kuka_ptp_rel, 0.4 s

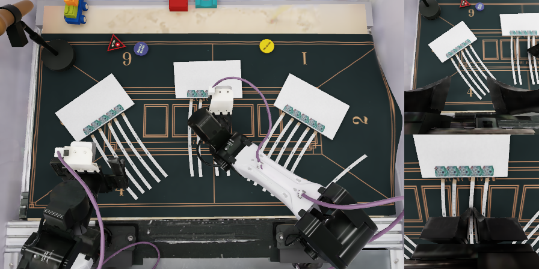R joints 45 113 68 -14 27 40, 346 -32 27, 64 1 -77, -2 -100 -3, 8. L joints -19 35 30 -33 -15 -12, 222 266 151, 79 -1 -62, -1 -100 1, 93. Camera 209 17 813, 12 -1 -99, -1 -100 1

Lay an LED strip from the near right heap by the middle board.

R: PTP_REL {A1 0.09, A2 0.01, A3 -0.35, A4 0.29, A5 0.22, A6 0.05}
R: GRIP(0.9)
L: GRIP(93.1)
